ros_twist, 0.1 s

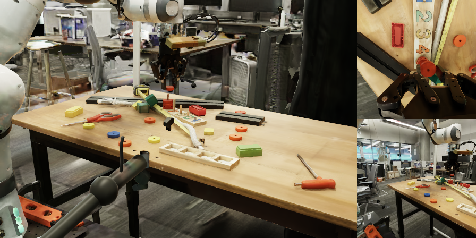R 720 39 99, 0 0 -100, -93 36 0, 35. Camera -446 -809 437, 78 54 -30, 57 -82 0

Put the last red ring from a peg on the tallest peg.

twist: {linear: {x: 0.006, y: 0.018, z: -0.018}, angular: {x: 0.00, y: 0.00, z: 0.00}}
gripper: {position: 0.012}
